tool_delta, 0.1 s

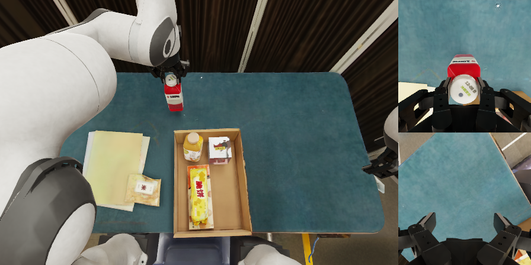R 463 549 145, 0 100 0, -59 0 -81, 85. L -92 631 438, 1 100 -2, 100 -1 3, 37. Camera 870, 1 93 36, 100 -1 0

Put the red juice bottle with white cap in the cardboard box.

R500500500500500500501 L496495493501502500463
